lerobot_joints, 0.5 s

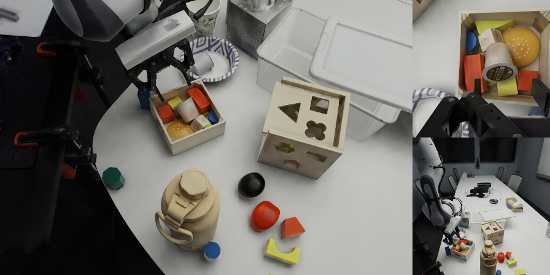R joints 17 32 -11 -141 -127 165 20, 394 28 92, 32 -25 -91, -89 -41 -19, 64. Camera 432 -387 663, 4 45 -89, 100 -7 1
{"j1.pos": 17.1, "j2.pos": 31.7, "j3.pos": -10.8, "j4.pos": -141.2, "j5.pos": -126.6, "j6.pos": 164.7, "j7.pos": 20.5, "grip.pos": 73}

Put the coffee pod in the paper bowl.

{"j1.pos": 16.2, "j2.pos": 32.1, "j3.pos": -9.6, "j4.pos": -140.9, "j5.pos": -128.8, "j6.pos": 163.3, "j7.pos": 22.1, "grip.pos": 73}
